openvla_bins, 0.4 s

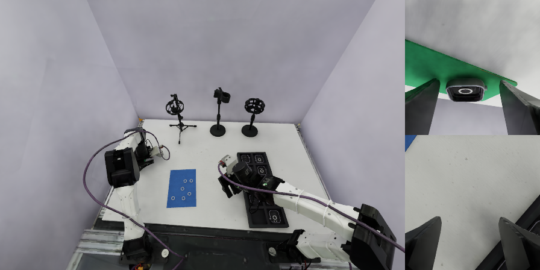R 122 227 748, -42 8 90, 77 -49 40, 64. L -373 177 949, -7 71 70, 40 66 -64, 67. Camera 832, -3 -66 -75

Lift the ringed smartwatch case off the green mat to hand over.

128 128 128 128 128 128 186 128 128 128 127 128 128 196
